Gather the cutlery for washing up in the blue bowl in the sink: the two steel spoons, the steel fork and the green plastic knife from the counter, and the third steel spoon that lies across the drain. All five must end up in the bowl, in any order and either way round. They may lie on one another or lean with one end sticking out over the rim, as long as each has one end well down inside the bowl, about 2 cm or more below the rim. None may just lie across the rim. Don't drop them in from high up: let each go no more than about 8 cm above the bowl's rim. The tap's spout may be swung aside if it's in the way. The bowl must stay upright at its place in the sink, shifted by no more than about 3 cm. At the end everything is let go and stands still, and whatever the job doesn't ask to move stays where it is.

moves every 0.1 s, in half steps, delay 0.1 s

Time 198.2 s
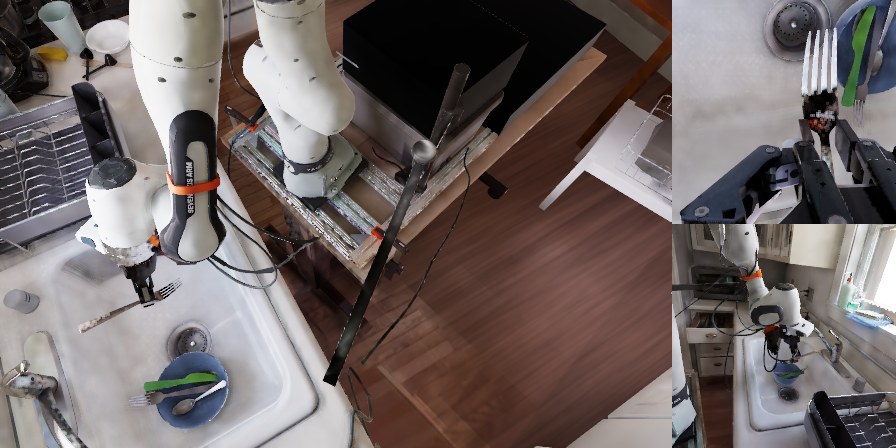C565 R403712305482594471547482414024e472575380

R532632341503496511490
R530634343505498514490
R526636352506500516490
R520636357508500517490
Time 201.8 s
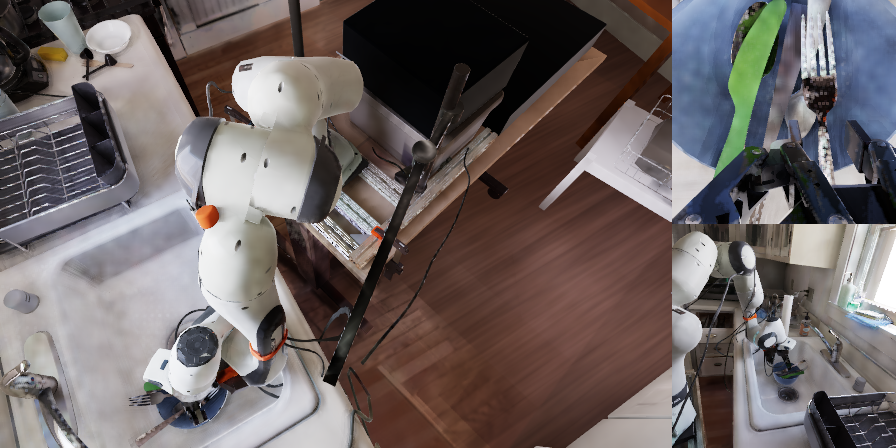C565 R416760255469592476552495415038e477616324

R498358549512502486540
R497324567516502479540
R498312582522502472540
R499316591523500467537
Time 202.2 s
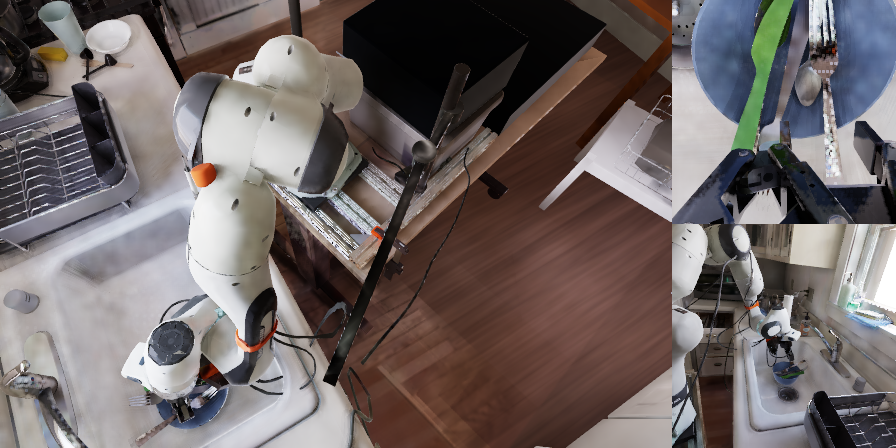C565 R413744259475595482550497414055e479604332

R498344588523500469527
R496374581521500474518
R496414563517500484509
R496444547513500491500
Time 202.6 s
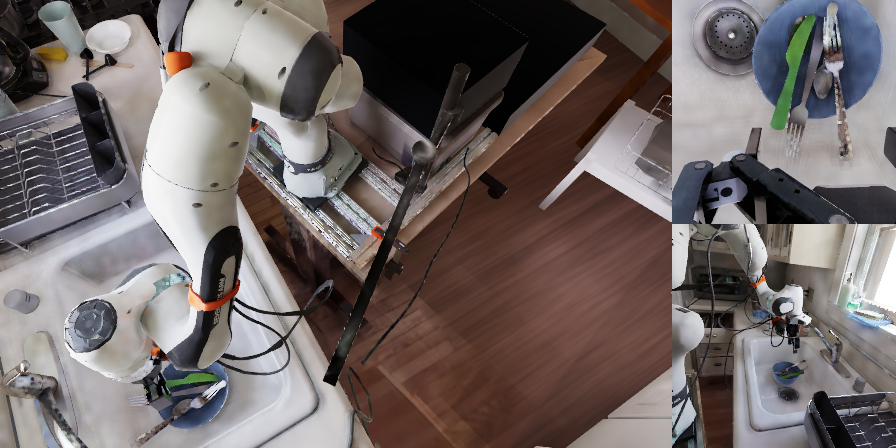C565 R413721269491599492550498413088e477588348

R496472530509500496500
R493488519506500501500
R490496514
R487496511503500505500
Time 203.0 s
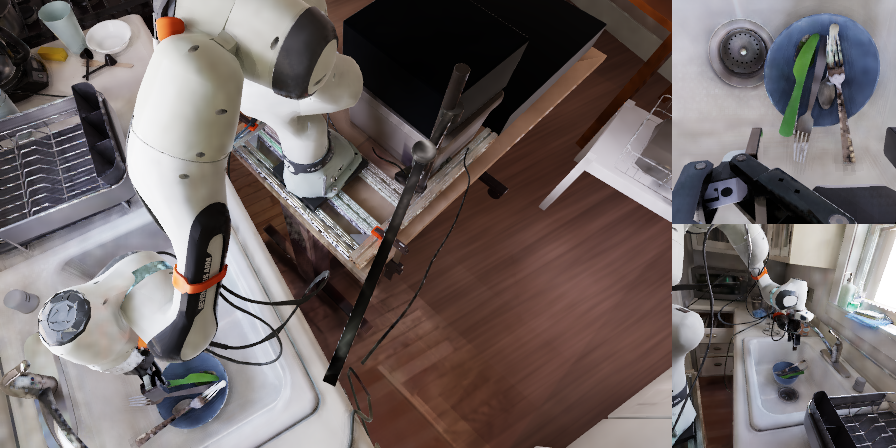C565 R414716272497600495550498413088e476585353

R487494509503500505500
R485494509503500505500
R488494507
R490494506
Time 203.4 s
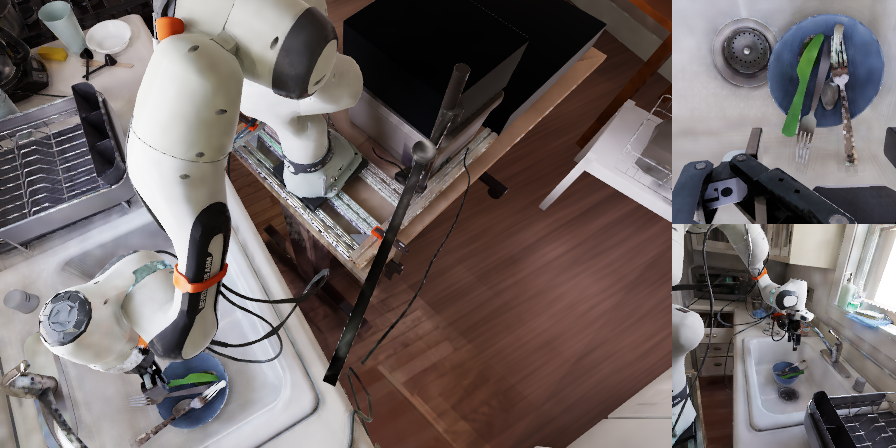C565 R413716273496600496551499414088e476585353

R495494503
R500496500
hold
hold
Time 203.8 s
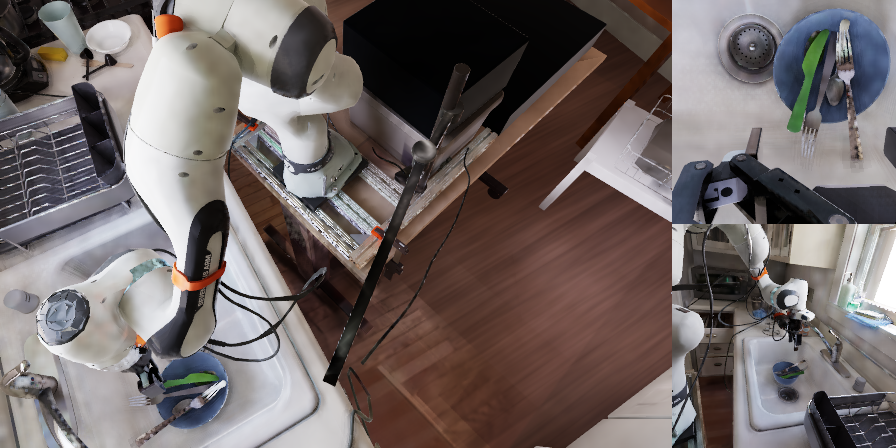C565 R412716274494600497550500413088e476585353

hold
hold
hold
hold
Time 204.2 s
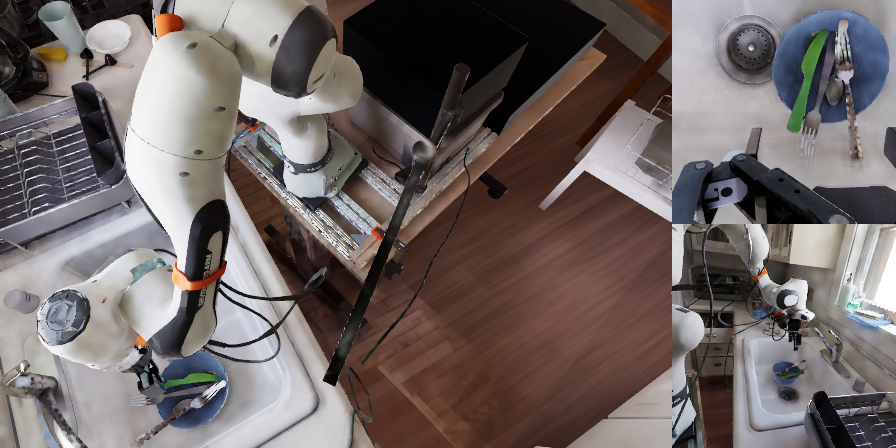C565 R412716274494600497550500413088e476585353

hold
hold
hold
hold
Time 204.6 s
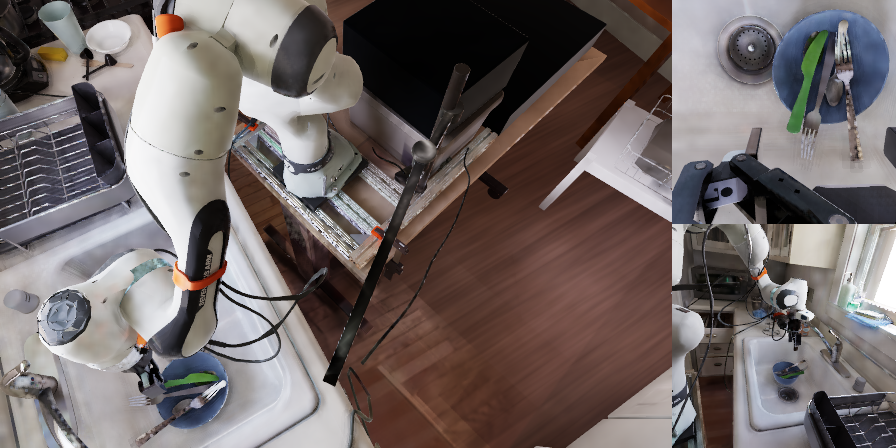C565 R412716274495600497550500413088e476585353

hold
hold
hold
hold
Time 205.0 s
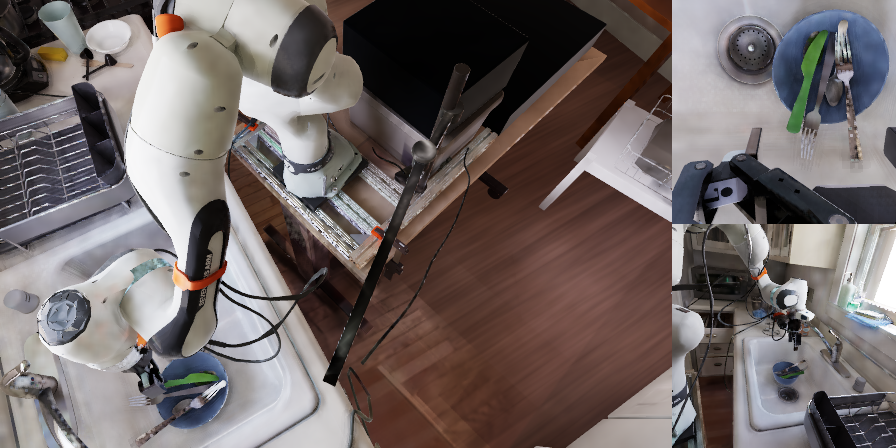C565 R412716274495600497550500413088e476585353

hold
hold
hold
hold
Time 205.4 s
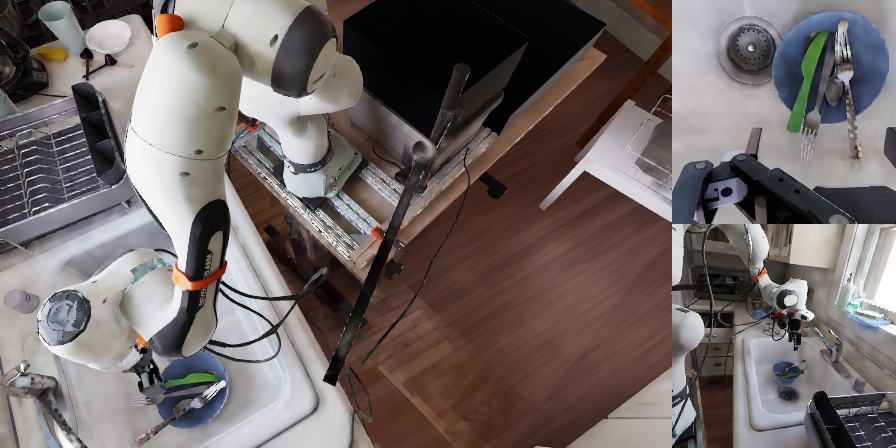C565 R412716274495600497550500413088e476585353

done
